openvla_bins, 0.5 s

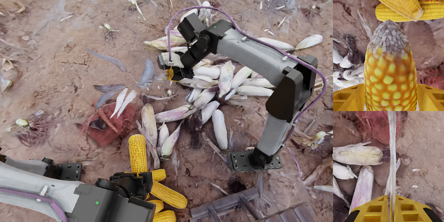R 13 -130 659, -62 43 65, -31 -90 31, 2. L -88 210 556, 23 -1 97, -97 10 23, 48. Camera 991, 4 -41 -91

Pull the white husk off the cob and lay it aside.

128 128 128 130 128 128 0 128 128 128 128 129 127 15
